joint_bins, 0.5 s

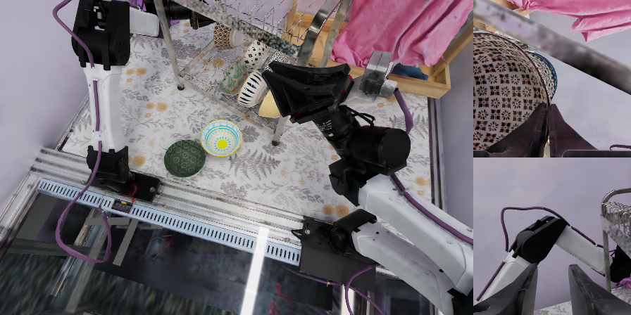R joints 41 53 22 69 -21 26, 169 -47 386, 30 76 58, 95 -28 -13, 24. L joints 5 136 92 38 68 -79, 542 178 173, 44 -90 -5, -9 -11 99, 2. Camera -135 -64 705, 39 11 -91, 26 -96 0

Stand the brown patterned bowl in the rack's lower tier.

128 128 128 128 128 128 67 128 128 127 129 128 128 0
